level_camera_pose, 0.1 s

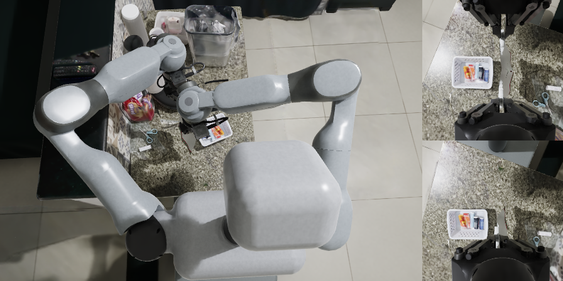R -71 1050 377, -6 99 12, -91 0 -42, 9. L -117 1049 483, 6 99 -13, -91 0 -42, 9. Camera 1352, -1 95 31, 100 1 0
R482762344494599512409500458009 L471762371506599487409500458009

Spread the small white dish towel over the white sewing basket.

R482762344494599512409500458004 L471762371506599487409500458004
